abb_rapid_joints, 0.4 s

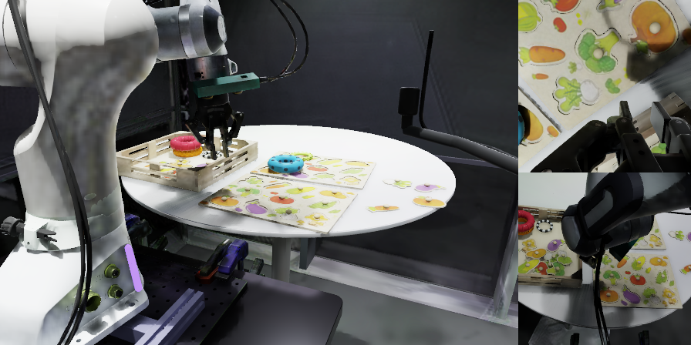R joints 7 10 0 -144 -14 151 -27, 465 51 92, 1 -10 -99, -74 66 -8, 26. Camera -346 -408 371, 86 38 -33, 40 -92 0
MoveAbsJ [7.5,9.6,-0.3,-143.8,-13.9,151.4,-27.4], vmax, fine, tool0;
g_MoveTo 26.4;

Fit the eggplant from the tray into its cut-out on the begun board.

MoveAbsJ [11.1,18.1,0.7,-131.1,-9.5,147.9,-13.4], vmax, fine, tool0;
g_MoveTo 26.0;
